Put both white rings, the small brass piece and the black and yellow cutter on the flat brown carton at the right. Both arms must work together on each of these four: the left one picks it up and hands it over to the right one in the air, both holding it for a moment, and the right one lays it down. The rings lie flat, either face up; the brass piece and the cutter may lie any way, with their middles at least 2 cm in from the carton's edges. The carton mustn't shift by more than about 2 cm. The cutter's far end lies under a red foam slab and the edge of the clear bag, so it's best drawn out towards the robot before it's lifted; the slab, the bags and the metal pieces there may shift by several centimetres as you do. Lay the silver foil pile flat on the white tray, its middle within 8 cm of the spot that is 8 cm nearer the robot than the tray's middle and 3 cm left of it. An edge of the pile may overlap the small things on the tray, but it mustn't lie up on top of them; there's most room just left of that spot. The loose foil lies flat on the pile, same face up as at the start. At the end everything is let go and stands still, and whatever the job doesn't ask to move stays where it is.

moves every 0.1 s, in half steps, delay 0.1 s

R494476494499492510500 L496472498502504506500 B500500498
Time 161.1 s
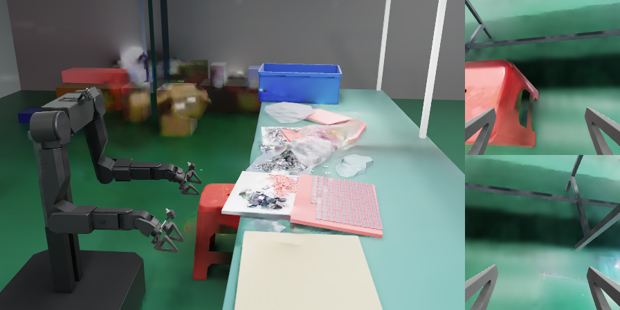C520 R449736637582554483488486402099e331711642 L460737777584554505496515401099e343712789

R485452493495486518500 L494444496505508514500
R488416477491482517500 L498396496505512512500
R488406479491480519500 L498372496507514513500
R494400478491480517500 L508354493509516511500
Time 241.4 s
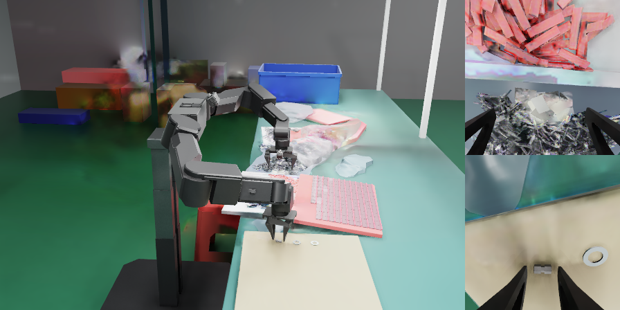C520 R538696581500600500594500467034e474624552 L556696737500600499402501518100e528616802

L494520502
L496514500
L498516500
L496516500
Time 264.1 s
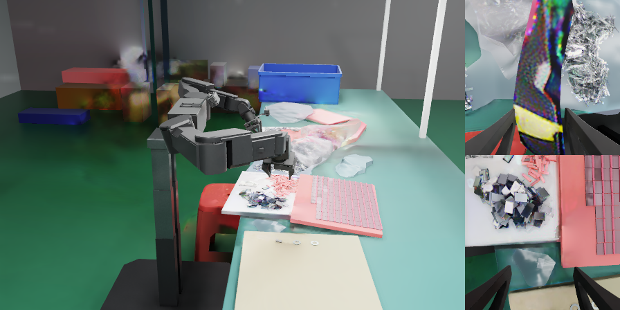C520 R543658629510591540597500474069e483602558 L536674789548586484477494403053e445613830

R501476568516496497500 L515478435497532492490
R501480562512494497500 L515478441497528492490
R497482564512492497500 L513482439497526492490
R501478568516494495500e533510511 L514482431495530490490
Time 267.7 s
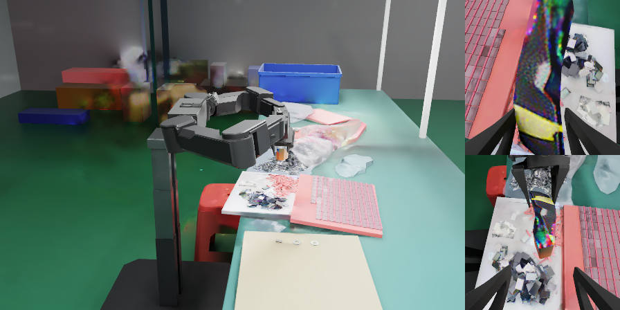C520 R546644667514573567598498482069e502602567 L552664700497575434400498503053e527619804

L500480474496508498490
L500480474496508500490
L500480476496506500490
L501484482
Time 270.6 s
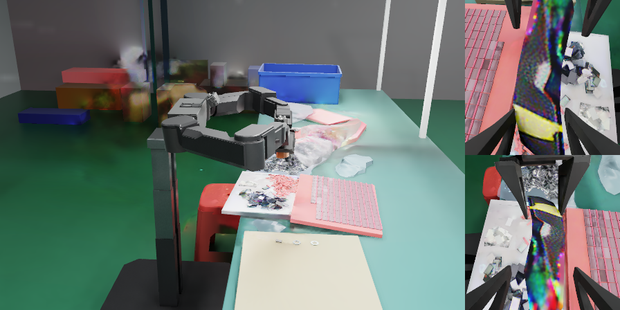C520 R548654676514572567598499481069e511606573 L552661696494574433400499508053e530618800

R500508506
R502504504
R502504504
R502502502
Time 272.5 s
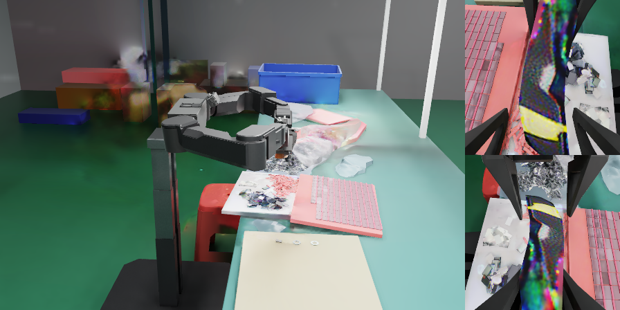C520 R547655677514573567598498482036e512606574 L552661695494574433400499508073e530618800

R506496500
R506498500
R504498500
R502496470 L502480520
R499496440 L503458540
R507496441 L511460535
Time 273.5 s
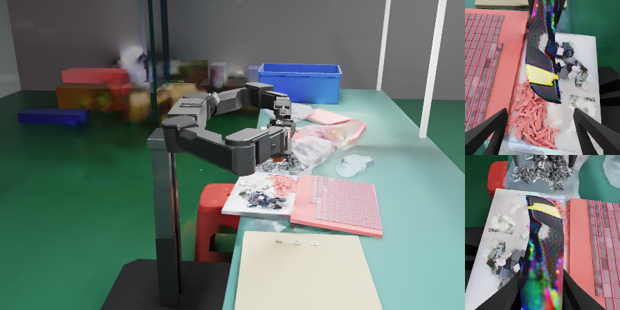C520 R545655663512573568599499483036e501607566 L551648703492574433401498510073e525613805

R507498439502514496490e445518466 L513472515
R499502434502514496490e435522463 L507478509
R493510412504522498490 L509470509
R493512438502516500490 L511476507
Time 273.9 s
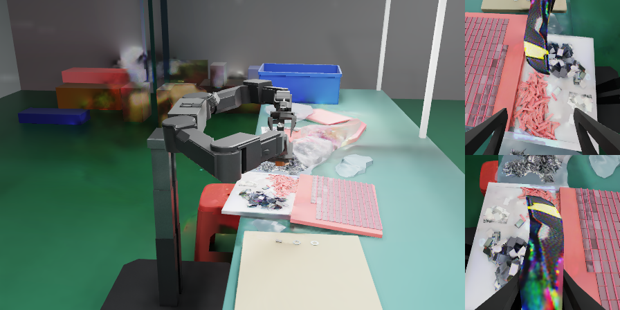C520 R546656650521572566596497473036e491610559 L552643705492574433400498510073e523610806

R490508447504512500490 L508490505e496506504
R487510441504514498490 L506498506e498510504
R487516415502522498490 L504498504
R489512439502516500490 L504506506
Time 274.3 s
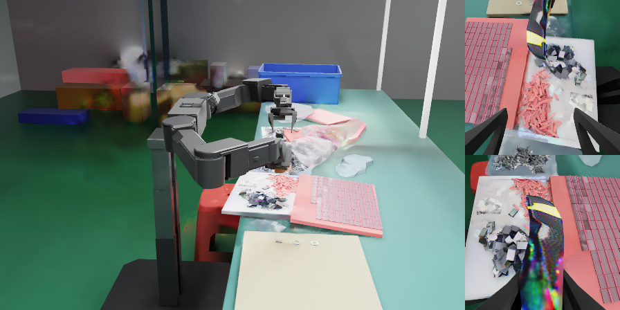C520 R545657641526570566594497467036e481611555 L552641705494574433400501510073e523609806

R488512447502514500490 L504506504
R487514439504516498490 L504504504
R485518413504524500490 L502502502
R489516437502518502490
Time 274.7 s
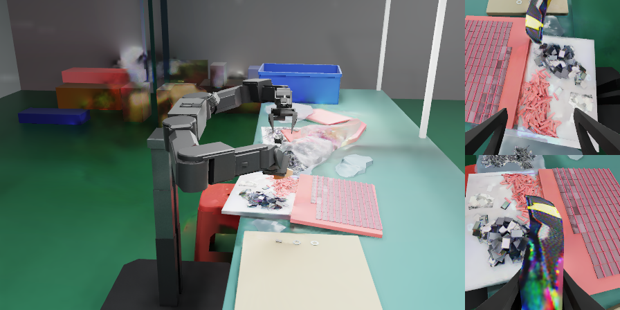C520 R543658631534568565591496458036e469612552 L553641705494574433400500509073e523610806

R493516440500516500490
R491516435502516498490
R489520411504524500490
R492516430500520502490
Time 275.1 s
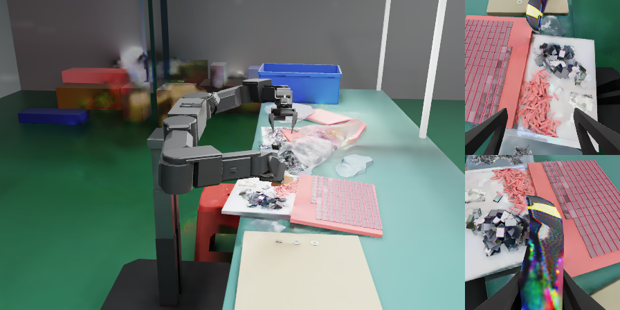C520 R541660620540566563586495450036e459613551 L553641705494574433400500509073e523610806

R493514436500518502490
R489514433502518498490
R487520407502524500490
R488518429502518502490
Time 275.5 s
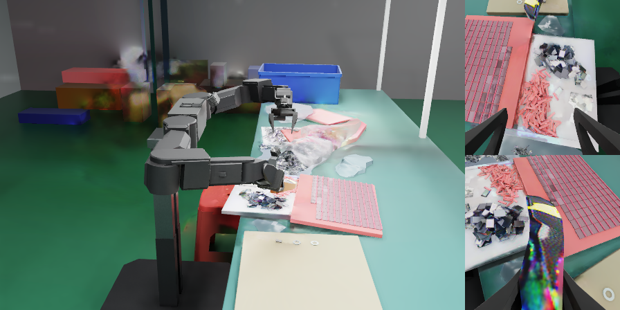C520 R539662609547565560581495442036e450613550 L553641705494574433400500509073e523610806

R493514434502518500490
R488516431502518500490
R483522407502524500490
R488518429500520502490
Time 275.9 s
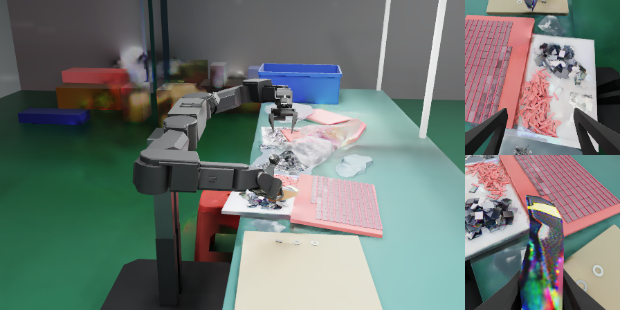C520 R538664596555562556574496433036e442613551 L553641705494574433400499509073e523610806

R487516433500518502490
R487514433504518500490
R483520407502524500490
R484518427500520502490e474484506
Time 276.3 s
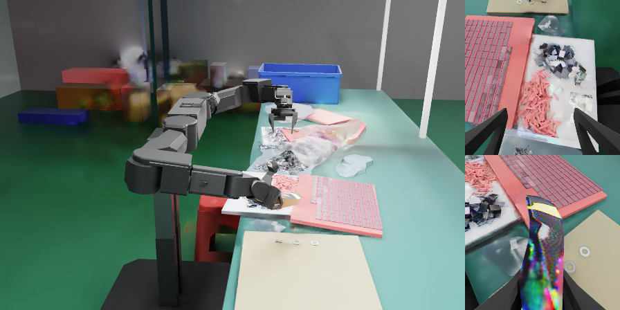C520 R537666587559561553568497427036e438613552 L553641705494574433400500509073e523610806

R485516433502518502490e480482506
R482516431502518500490
R484510405500524498490
R484508425498520500490
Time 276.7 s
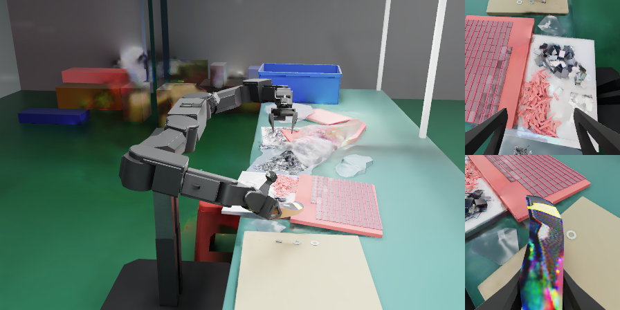C520 R535669576565559548561499421036e436611552 L553641705494574433400500509073e523610806

R484514431500518500490
R482516431502516500490
R477526408500522502490
R476536406500522502490
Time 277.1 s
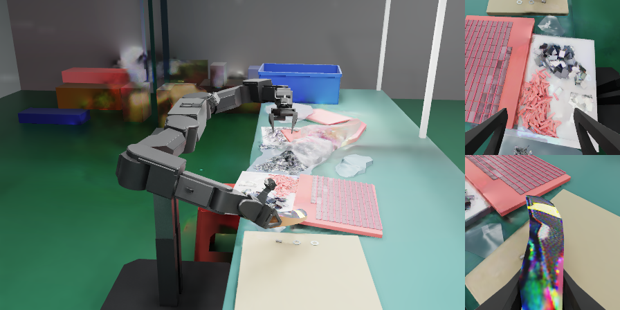C520 R535670564570557543553499415036e434611553 L553641705494574433400500509073e523610806

R475546414500520502490
R481544433500514504490
R486548451498508504490
R493554464
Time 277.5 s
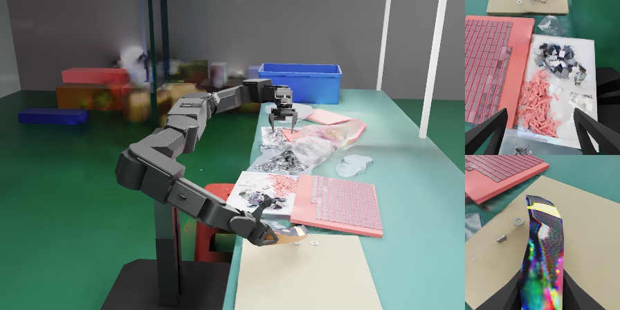C520 R531677551574556536544500410036e435611553 L553641705494574433400500509073e523610806

R496544480
R497540482
R496534480
R495534484
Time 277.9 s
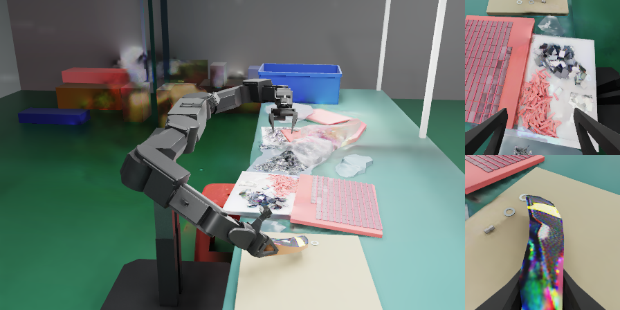C520 R531684547575556536543499410036e440612552 L553641705494574433400500509073e523610806

R495530488
R497524488
R497524488
R495524492
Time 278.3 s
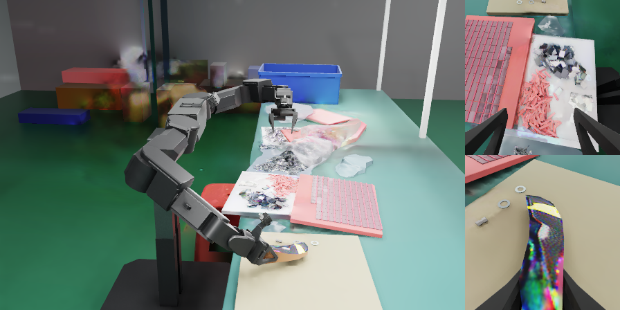C520 R531689545574557536543500410036e443613551 L553641705494574433400500509073e523610806

R496520494
R496522496
R498520498
R498520498
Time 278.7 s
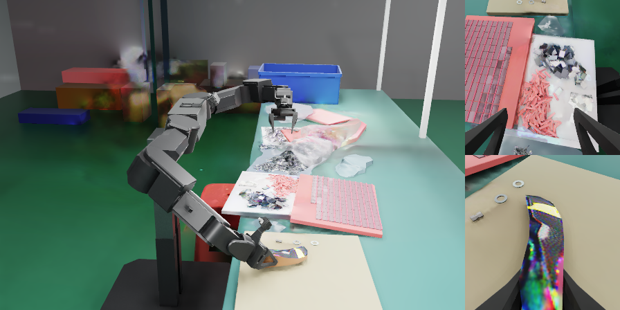C520 R531692544574557535543500410036e445613551 L553641705494574433400500509073e523610806

R496516498
R496510496
R498506496
R498506498
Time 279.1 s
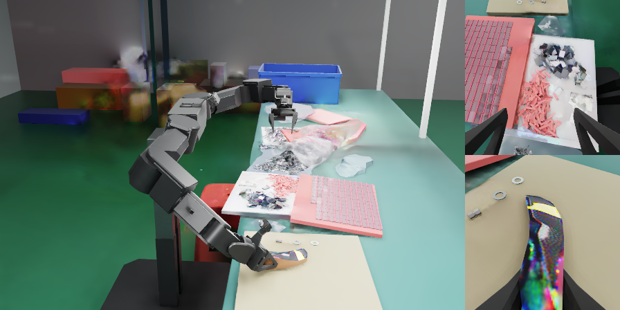C520 R531693544574557535543500410036e446613551 L553641705494574433400500509073e523610806

R498506498
R498506498
R498506498
R498504498
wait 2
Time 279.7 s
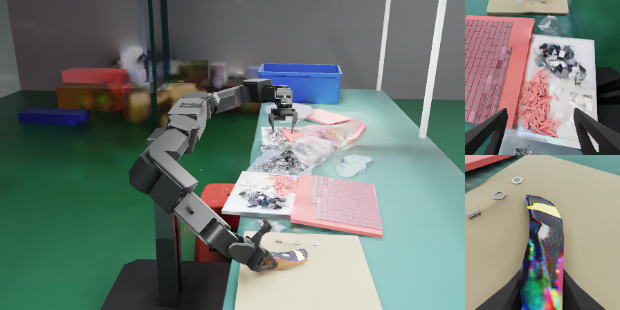C520 R531693544574557535543500410036e446613551 L553641705494574433400500509073e523610806

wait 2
R498502500500502500535
R498502500500502500535
R498498504502500500528
R500496502502500498508
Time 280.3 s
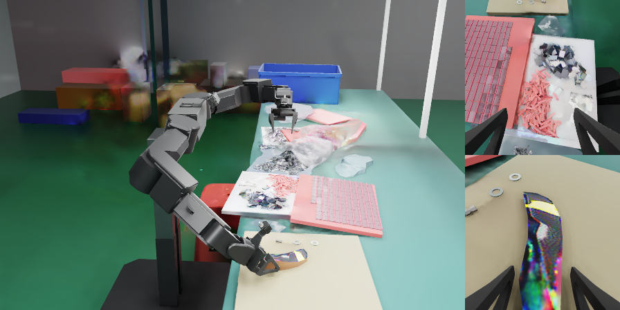C520 R530694544574558534542499409066e447613551 L553641705494574433400500509073e523610806

R502496500
hold
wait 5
R481484491
R463468483
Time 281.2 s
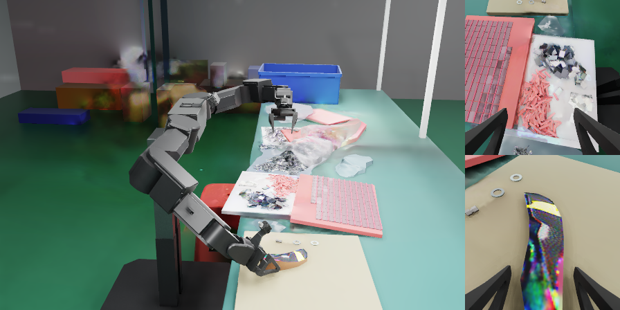C520 R530694545573557536544501410069e444613551 L553641705494574433400500509073e523610806

R449440470
R451416460498506496500
R470394470498504494500
R485388483500502494500
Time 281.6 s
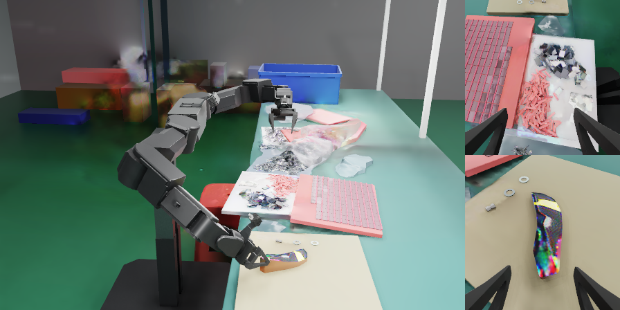C520 R521685541572560536544502410069e437610552 L553641705494574433400500509073e523610806

R497402490499502492500
R495430490498502494500
R494462494
R496478496
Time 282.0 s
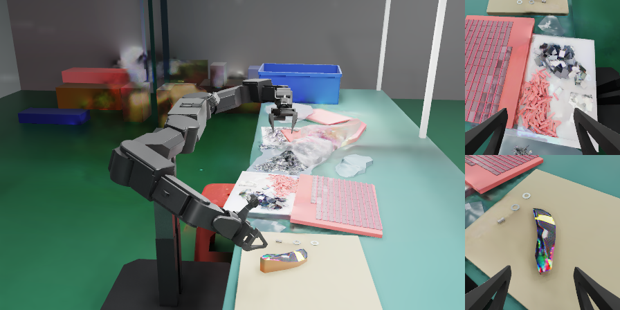C520 R520670539573559536544501410069e429608554 L553641705494574433400500509073e523610806

R496490496
R496490496
R496490494
R496490496
R496490496
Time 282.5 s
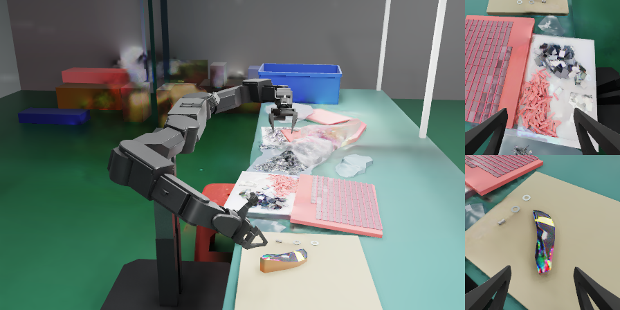C520 R520669539573558535543500410069e428608555 L553641705494574433400500509073e523610806

R498494498
hold
hold
hold
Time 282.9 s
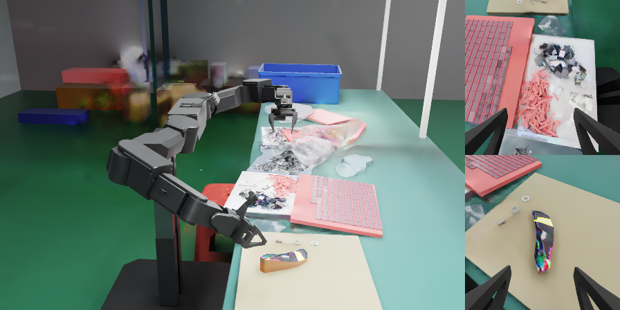C520 R519668539574558535543500410069e427608555 L553641705494574433400500509073e523610806

hold
hold
hold
hold
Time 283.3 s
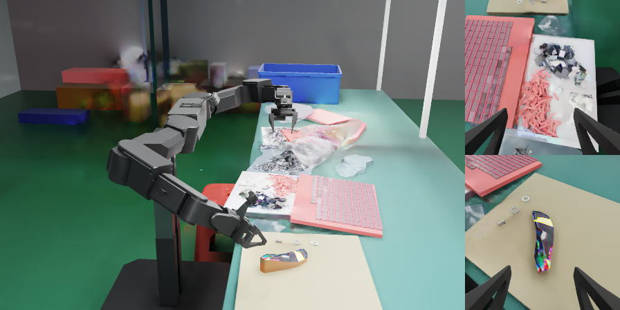C520 R519668539574558535543500410069e427608555 L553641705494574433400499509073e523610806

hold
hold
hold
hold
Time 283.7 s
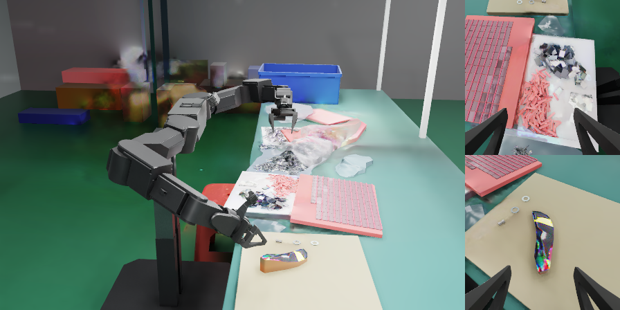C520 R519668539574558535543500410069e427608555 L553641705494574433400499509073e523610806

hold
hold
hold
hold
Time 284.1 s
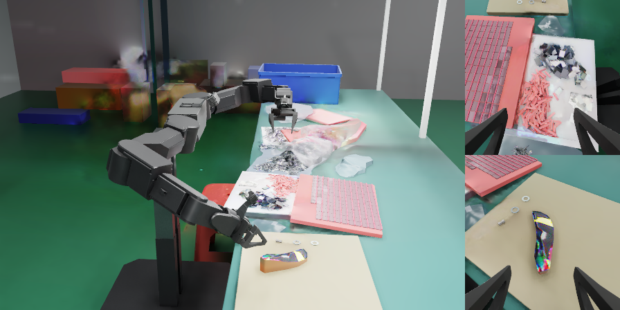C520 R519668539574558535543500410069e427608555 L553641705494574433400499509073e523610806

done
